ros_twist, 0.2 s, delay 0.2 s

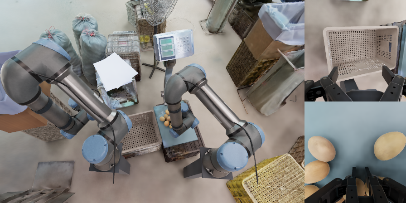R 378 -139 364, -1 5 -100, -98 -18 0, 20. L 304 430 589, 8 -29 -95, 26 -92 30, 87. Camera -138 46 1708, 47 2 -88, 5 -100 1

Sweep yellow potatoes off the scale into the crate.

right_twist: {linear: {x: -0.012, y: 0.061, z: -0.002}, angular: {x: 0.00, y: 0.00, z: 0.00}}
right_gripper: {position: 0.020}
left_twist: {linear: {x: 0.000, y: 0.000, z: 0.000}, angular: {x: 0.00, y: 0.00, z: 0.00}}
left_gripper: {position: 0.087}
